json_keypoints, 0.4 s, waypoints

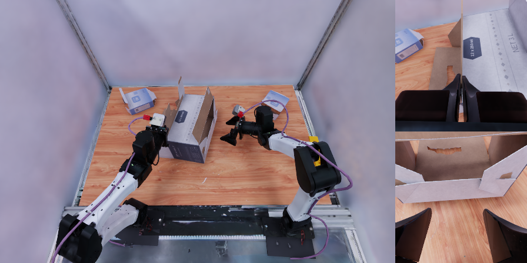R 388 -47 122, 28 92 -28, 96 -29 -1, 87. L 327 209 210, 96 -20 -19, -21 -98 -2, 2. Camera -146 34 953, 53 5 -85, 6 -100 -2
{"right": {"points": [355.3, -157.5, 154.7, 337.4, -31.4, 122.3, 439.5, -62.6, 120.7]}, "left": {"points": [211.7, 233.4, 233.6, 324.5, 198.1, 210.1, 329.2, 220.0, 210.6]}}

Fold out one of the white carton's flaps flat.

{"right": {"points": [354.9, -157.3, 155.9, 357.9, -33.1, 138.8, 417.8, -60.2, 107.5]}, "left": {"points": [208.0, 215.4, 233.8, 321.4, 181.8, 211.2, 325.5, 201.4, 211.7]}}
